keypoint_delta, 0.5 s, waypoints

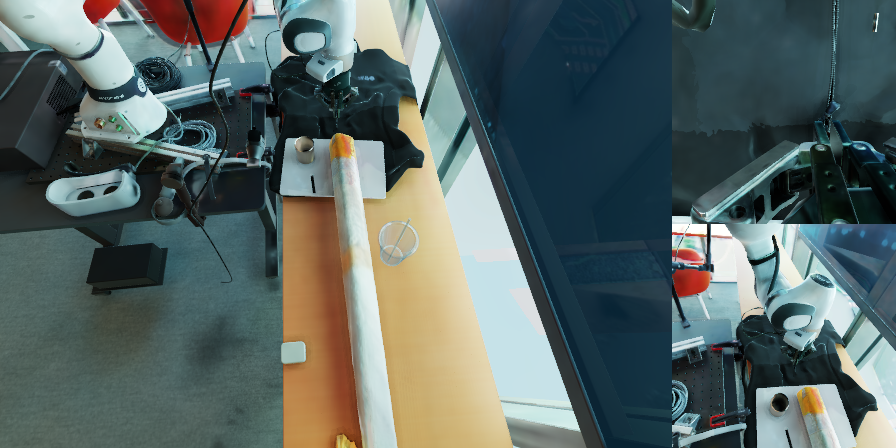R 1 717 757, -1 100 0, 100 1 4, 9. Camera 763, 0 89 45, 100 0 0

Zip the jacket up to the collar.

R497498590508500501491500500
